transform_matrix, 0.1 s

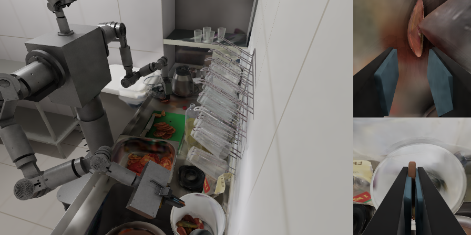R 634 -443 241, 85 7 -53, -3 -98 -18, 2. L 311 442 41, 5 3 -100, -52 85 0, 27. Camera 726 -793 888, -21 75 -63, 96 27 0
right matrix: 0.533 -0.031 0.846 0.634 -0.167 -0.984 0.069 -0.443 0.829 -0.178 -0.529 0.241; gripper: 0.002
left matrix: -0.853 -0.520 0.046 0.311 -0.520 0.854 0.029 0.442 -0.054 0.001 -0.999 0.041; gripper: 0.027

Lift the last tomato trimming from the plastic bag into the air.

right matrix: 0.528 -0.022 0.849 0.638 -0.160 -0.984 0.074 -0.442 0.834 -0.175 -0.524 0.233; gripper: 0.000
left matrix: -0.849 -0.528 0.038 0.310 -0.527 0.849 0.032 0.441 -0.049 0.007 -0.999 0.035
